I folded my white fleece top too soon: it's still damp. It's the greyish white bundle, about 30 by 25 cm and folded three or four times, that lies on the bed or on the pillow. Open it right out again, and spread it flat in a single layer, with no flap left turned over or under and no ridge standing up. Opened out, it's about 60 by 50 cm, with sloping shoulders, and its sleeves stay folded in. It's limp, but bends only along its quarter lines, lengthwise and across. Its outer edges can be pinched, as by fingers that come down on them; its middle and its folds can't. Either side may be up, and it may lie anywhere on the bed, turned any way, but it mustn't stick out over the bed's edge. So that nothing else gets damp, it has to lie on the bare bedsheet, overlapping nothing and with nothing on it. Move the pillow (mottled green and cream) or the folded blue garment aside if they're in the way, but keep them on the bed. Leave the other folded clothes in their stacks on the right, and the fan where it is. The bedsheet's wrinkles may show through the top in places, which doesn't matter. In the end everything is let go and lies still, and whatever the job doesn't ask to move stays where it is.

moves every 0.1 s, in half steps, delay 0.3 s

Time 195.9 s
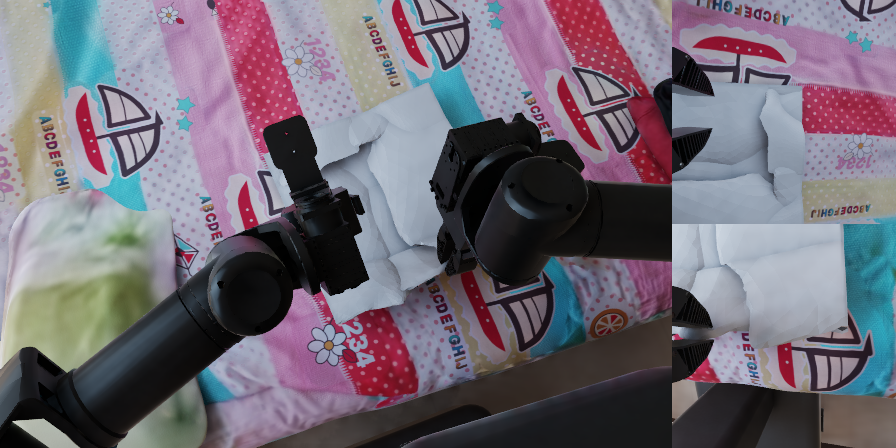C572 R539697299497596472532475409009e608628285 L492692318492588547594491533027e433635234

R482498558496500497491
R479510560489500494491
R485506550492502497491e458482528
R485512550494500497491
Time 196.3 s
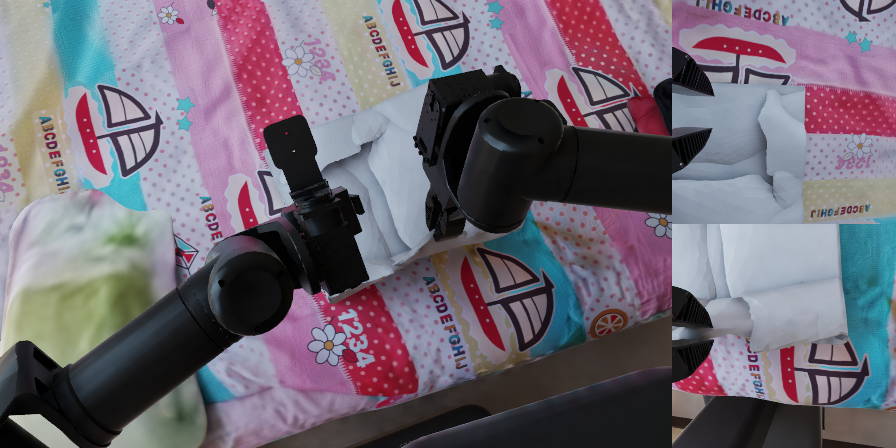C572 R535696309499594467531469410009e602623292 L492692319492588547594491533027e432633235

R482526556491500495491 Le490486511
R486520544492502497491 Le490484511
R491526533492502497491
R489534533491500495491
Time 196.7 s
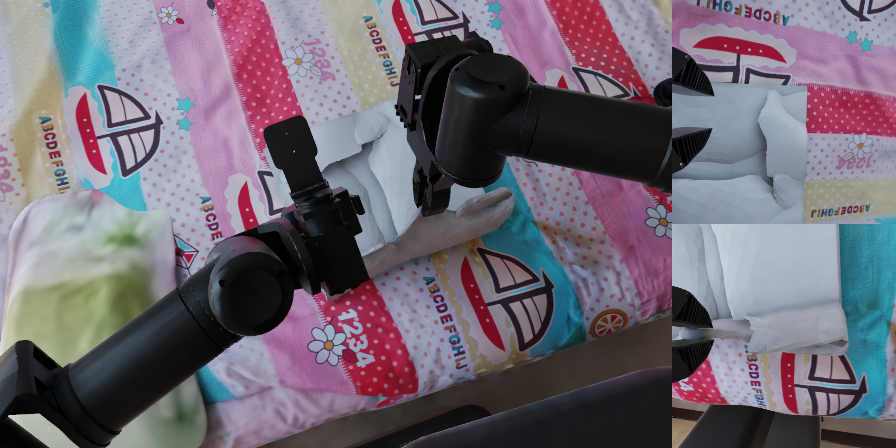C572 R532699320501592460530462413009e592621296 L492692318492588547594491533027e432633235

R490536529491500495491
R498524512492502497491
R501524504494502497491
R499528504494500497491 Le492484511
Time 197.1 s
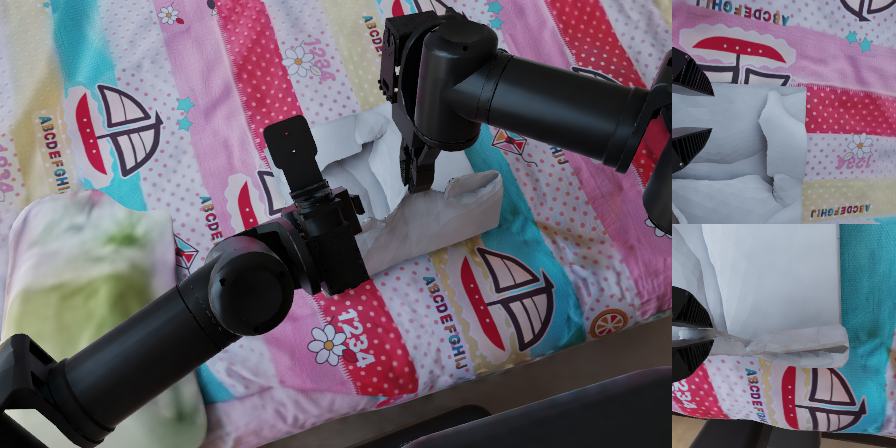C572 R528703329503590456530457415009e580619299 L492692318492588547594491533027e431631236

R502530502495500495491 Le492484511
R502526498493502495491
R505522497494502497491
R504516501
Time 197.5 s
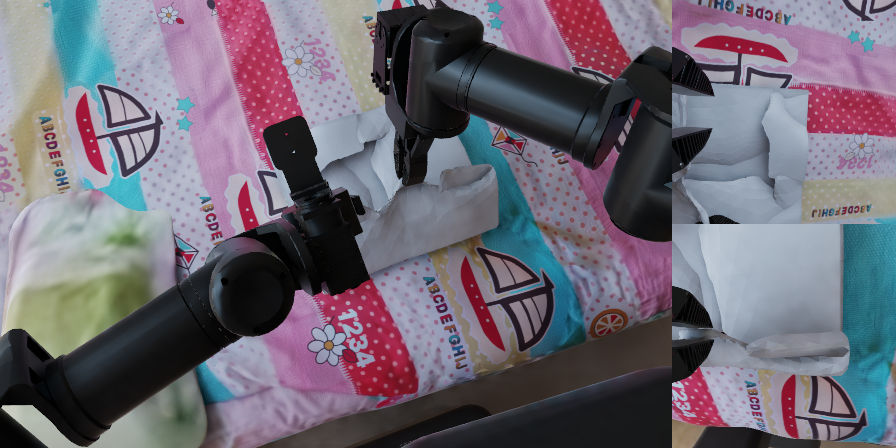C572 R527707332504588453530455416009e570619299 L492692318492588547594491533027e430630237

R499510506498500498491
R495508505e416486480
R497506508498502498491 Le492484511
R500504502500504502491e473494492 Le492484511
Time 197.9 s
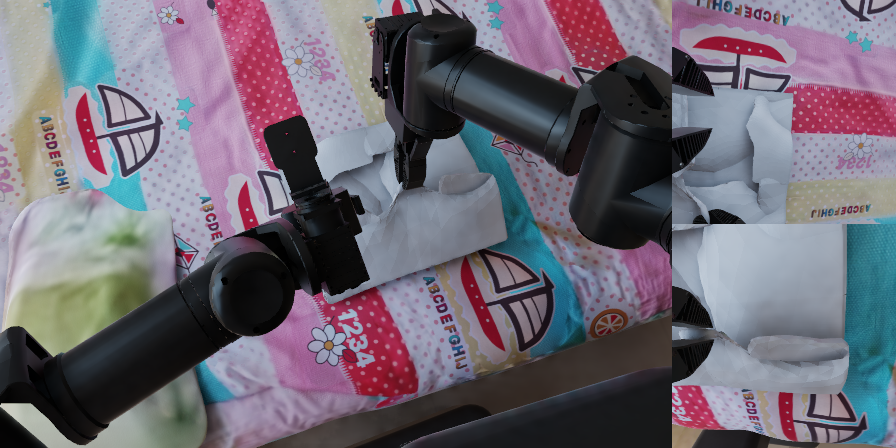C572 R528712332505587451528451417009e561619297 L492692318492588547594491533027e430630238

hold
hold
hold
hold
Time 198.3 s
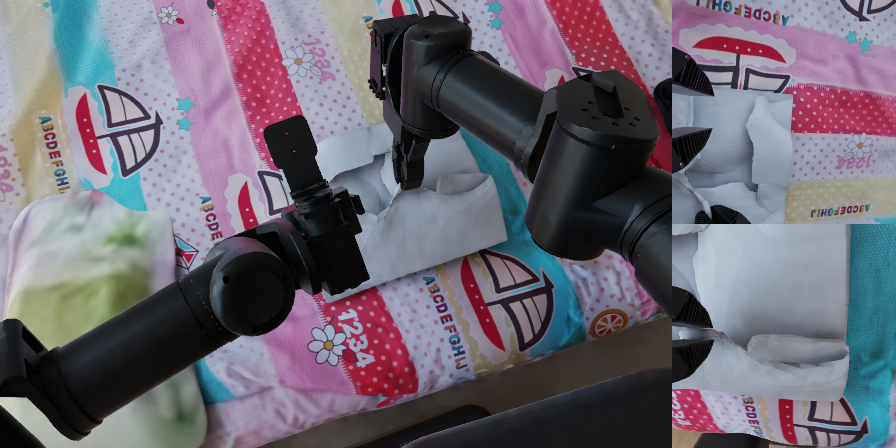C572 R527713333505587450528451417009e552617294 L492692319492588547594491533027e429628239

hold
hold
hold
hold
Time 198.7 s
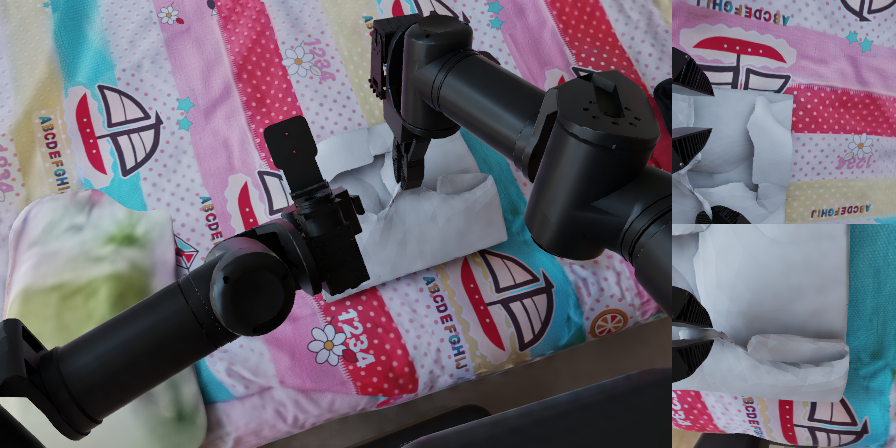C572 R527713333505587450528451417009e552617294 L492692318492588547594491533027e429628239

hold
hold
R500496500500500500529
R500494502500500500529
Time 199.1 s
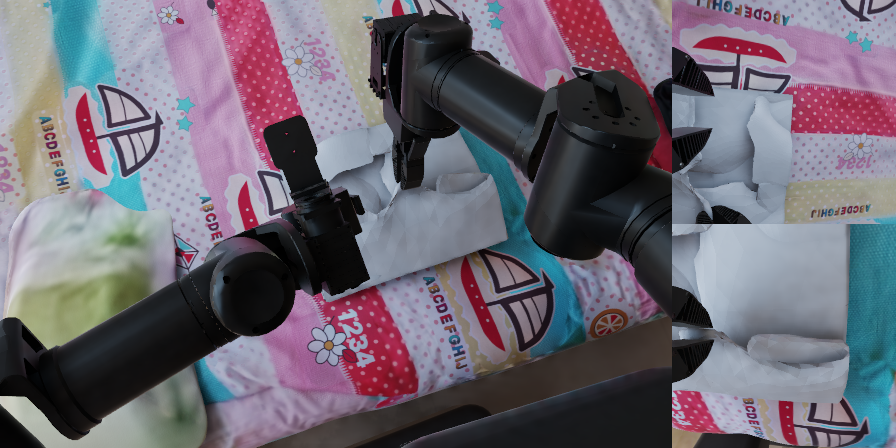C572 R527713333505587450528451417009e552617295 L492692318492588547594491533027e429628239

R500492500504492501524
R502492498510482501510
R505498491514470504500e598526510
R498498486513466506500
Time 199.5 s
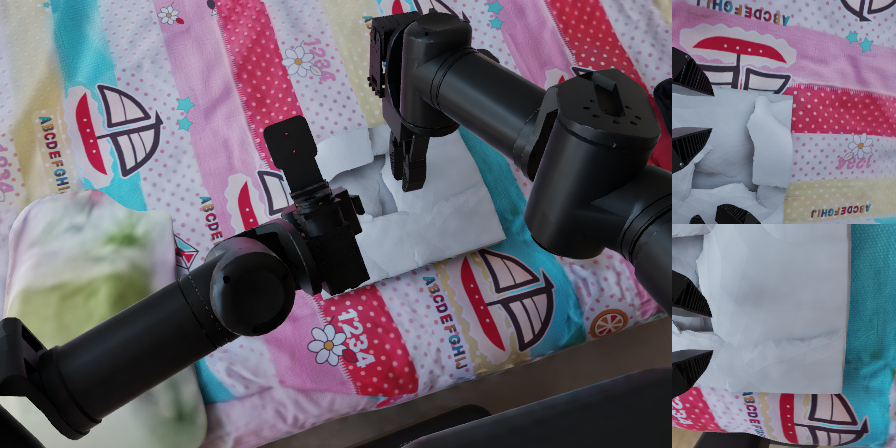C572 R527712334505587451528452417032e554618295 L492692318492588547594491533027e429628239

R498498488513468508500
R501498490515468506500
R504498488516468504500
R502500486515466506500
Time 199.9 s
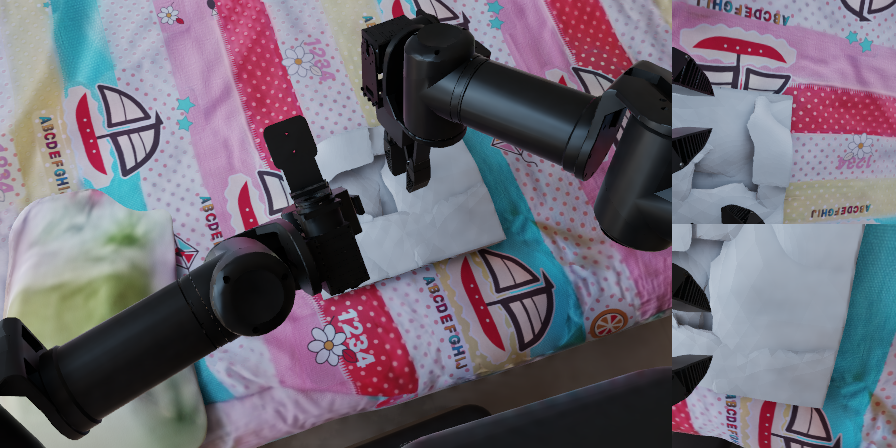C572 R527710334511592462546461420037e571621297 L492692318492588547594491533027e429628239

R502502488515466506500
R504502488516468504500
R504502488516468504500
R504502488514466504500e535478509
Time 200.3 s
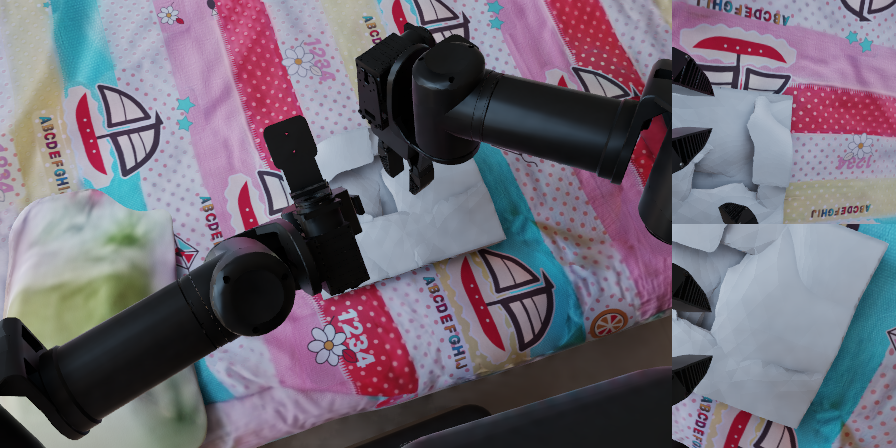C572 R527709333514596477565473429038e581621298 L492692318492588547594491533027e429628239

R504504486514466504500e533474511
R505498495516468504500
R505500493516468504500
R503502492516468504500
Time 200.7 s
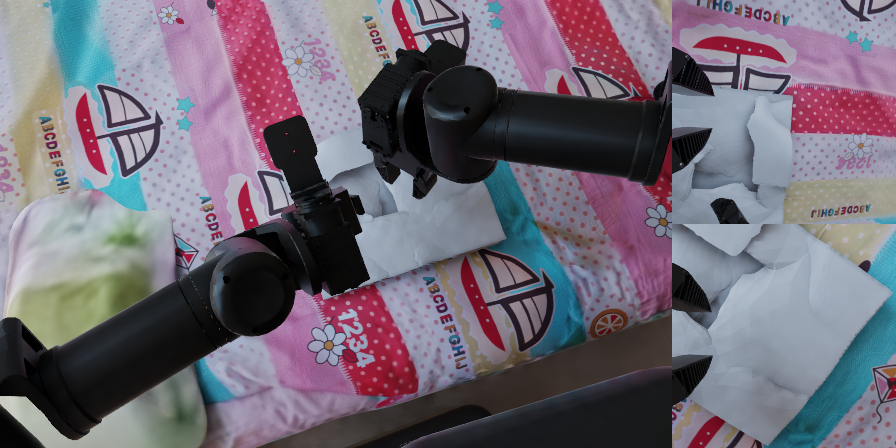C572 R527709332514599492581484444038e588619298 L492692318492588547594491533027e429628239

R504504488516468504500
R504504488516468504500
R504508486516468504500e528484500
R504512486515468506500e526486500
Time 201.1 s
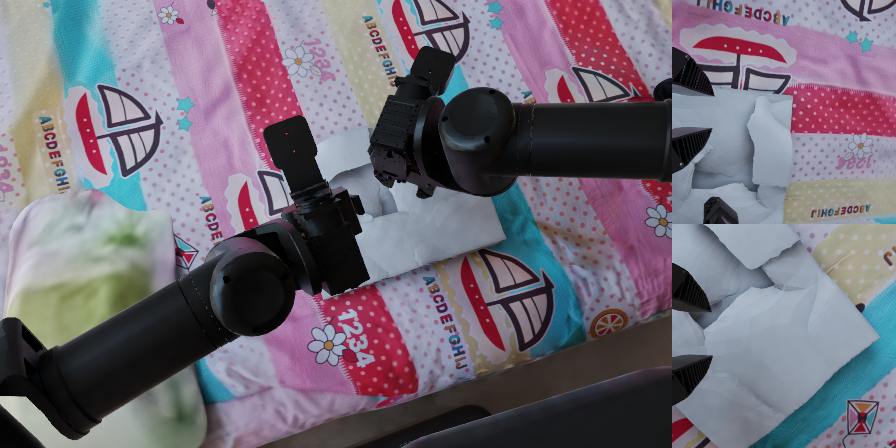C572 R527709331510599507593493463038e594616299 L492692318492588547594491533027e429628239

R504514484514466504500
R506514483514468504500
R504514484516468504500
R506516485514468504500
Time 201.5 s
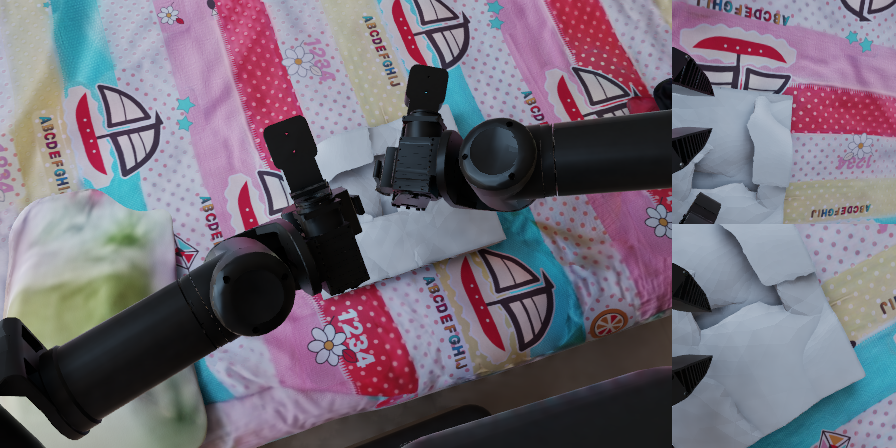C572 R526710330503598521599500486038e600614299 L492692318492588547594491533027e429628239

R504516484514468504500
R506516489516470504500
R504518486510478501500e518510486
R506520487506486501500e512512488
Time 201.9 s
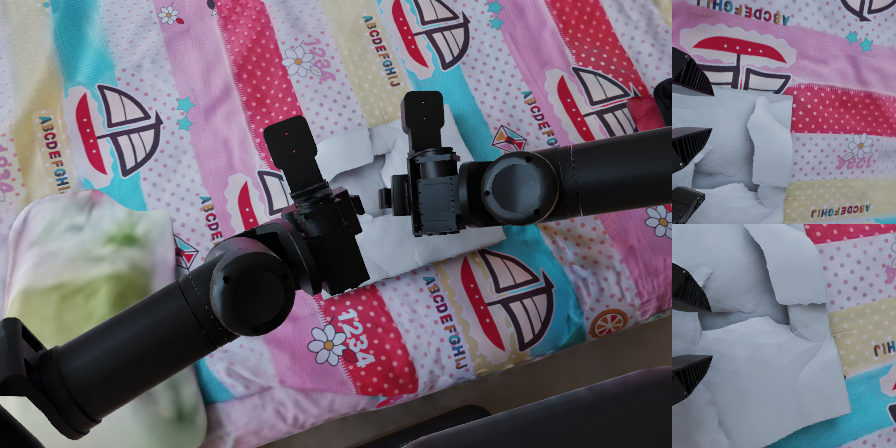C572 R526712328492594533599505511038e604614297 L492692318492588547594491533027e429628239

R503520490504488503500
R507520493504488501500
R509520493506488499500
R509514493502494498500
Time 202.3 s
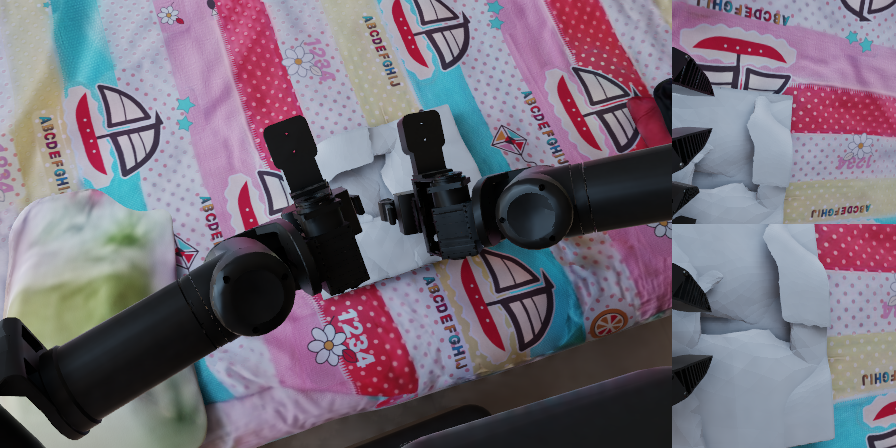C572 R525715326484591538596506527038e607614296 L492692318492588547594491533027e429628239

R509510493
R507506497
R505504497
R505504495
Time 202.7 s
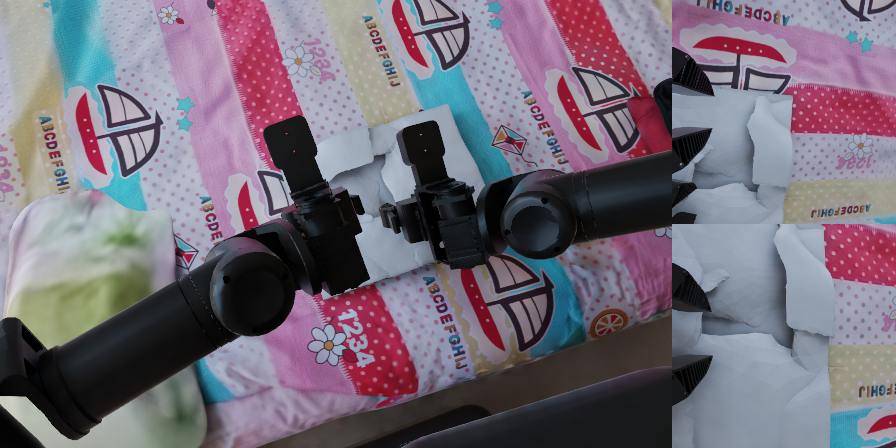C572 R525717326481589540594505533038e608615295 L492692318492588547594491533027e429628239

R505504495
R505504497
R503504496
hold
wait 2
